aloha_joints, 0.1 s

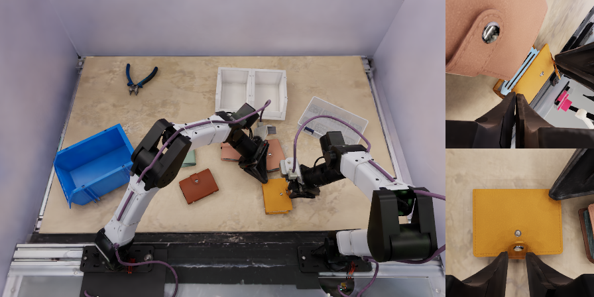R joints 4 78 38 -49 -45 -90, 187 -195 47, -4 70 -71, 100 7 1, 19. L joints -44 135 99 -35 48 -26, 237 -120 33, -38 -69 -62, -26 -56 78, 0. Camera -162 10 959, 48 0 -88, 0 -100 0
[-0.770, 2.352, 1.719, -0.604, 0.846, -0.455, 0.00, 0.064, 1.353, 0.668, -0.862, -0.788, -1.566, 0.23]

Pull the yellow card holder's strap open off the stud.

[-0.770, 2.352, 1.717, -0.587, 0.845, -0.458, 0.00, 0.048, 1.358, 0.677, -0.882, -0.791, -1.599, 0.46]
